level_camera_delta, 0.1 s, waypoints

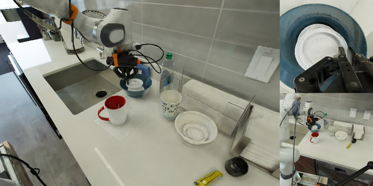R -87 427 647, -2 100 0, -99 -2 12, 11. Camera 497, -2 62 79, 100 4 0

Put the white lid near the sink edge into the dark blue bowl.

R504509499501500500499
